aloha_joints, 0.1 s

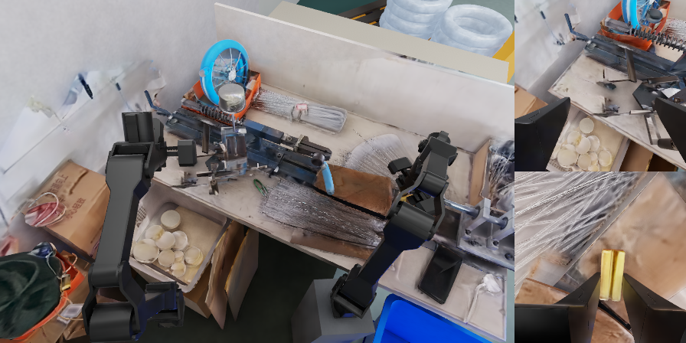R joints -38 107 82 -60 5 39, 281 -466 70, 2 -13 -99, -97 -23 1, 17. L joints 0 70 72 -45 0 1, 350 230 259, 74 0 -68, -1 -100 -1, 86. Camera -158 18 891, 56 -3 -83, -5 -100 1
[-0.004, 1.225, 1.264, -0.782, -0.007, 0.010, 1.00, -0.655, 1.860, 1.429, -1.039, 0.091, 0.676, 0.20]

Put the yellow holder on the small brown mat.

[-0.004, 1.225, 1.264, -0.782, -0.007, 0.010, 1.00, -0.656, 1.861, 1.430, -1.040, 0.089, 0.678, 0.38]
